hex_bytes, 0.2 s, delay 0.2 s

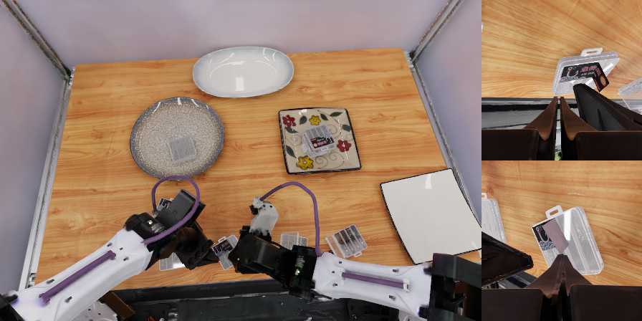R -15 770 90, -52 75 40, 83 55 7, 0. L -61 758 85, 35 94 4, 72 -29 63, 0. Camera 795, 0 91 40, 100 0 0

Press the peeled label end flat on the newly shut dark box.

806800803800800800FFF81B89583E8088047F8FFF
